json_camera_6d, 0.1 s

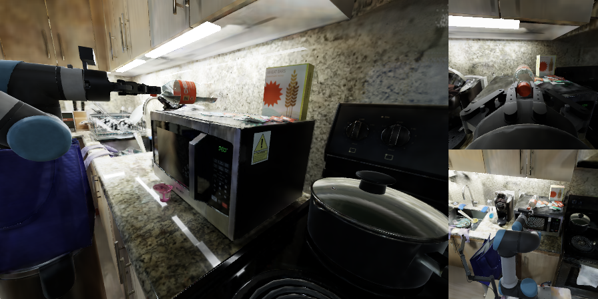R -207 -172 517, 85 -9 53, 53 24 -81, 28. Camera 337, 4 -96 -26
{"arm": {"position": [-0.207, -0.172, 0.517], "rotation": [0.052, -0.965, -0.257, 0.532, 0.244, -0.811], "gripper": 0.028}}

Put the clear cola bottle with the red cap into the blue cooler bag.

{"arm": {"position": [-0.279, -0.190, 0.513], "rotation": [0.103, -0.969, -0.223, 0.540, 0.243, -0.806], "gripper": 0.000}}
